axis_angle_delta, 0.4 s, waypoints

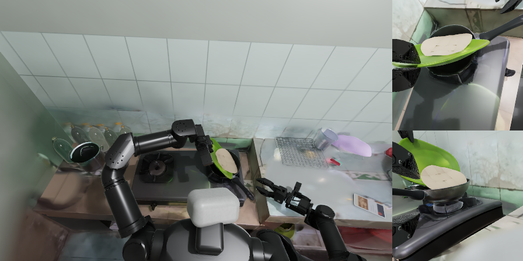R 400 -310 279, 55 78 -30, -28 -17 -95, 59. L 485 -3 442, 24 -25 -94, -25 92 -31, 4. Camera -89 49 1310, 64 3 -76, 7 -100 3

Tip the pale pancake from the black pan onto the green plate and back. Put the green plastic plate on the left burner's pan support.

right position: 0.0 0.0 0.0; gripper: 6.0
left position: 0.7 -1.6 1.5; rotation: 0.96 0.29 -0.06 5.3; gripper: 0.0
